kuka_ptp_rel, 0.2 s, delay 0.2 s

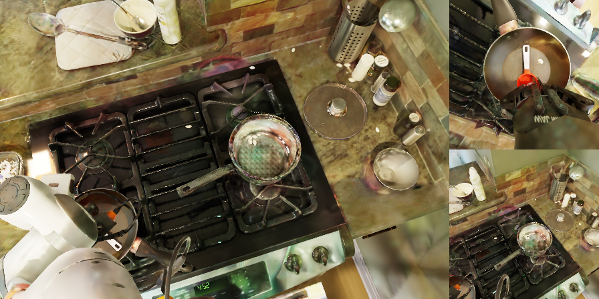R joints 12 -2 22 -142 -1 139 3, 384 259 92, 0 -1 -100, -52 85 0, 7. Camera 145 -30 1041, 35 -10 -93, -27 -96 0

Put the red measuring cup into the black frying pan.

PTP_REL {A1 -0.10, A2 -0.04, A3 0.10, A4 0.01, A5 0.02, A6 -0.05, A7 -0.02}
GRIP(0.0)
